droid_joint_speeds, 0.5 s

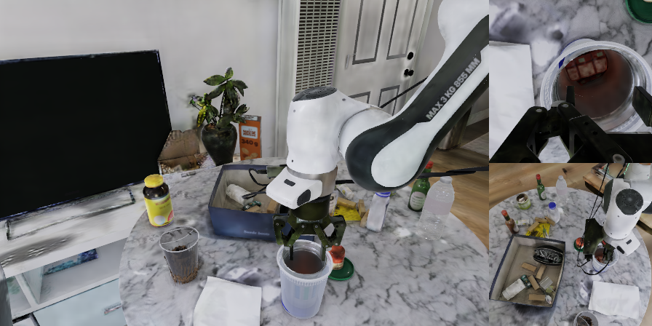R joints -15 27 36 -125 -27 143 -90, 508 204 142, -2 -1 -100, -76 -65 3, 61. Camera 262 617 595, 64 -62 -45, -70 -71 -2

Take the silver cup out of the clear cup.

[-0.04, 0.01, 0.04, 0.00, -0.01, -0.01, 0.00, 0.30]
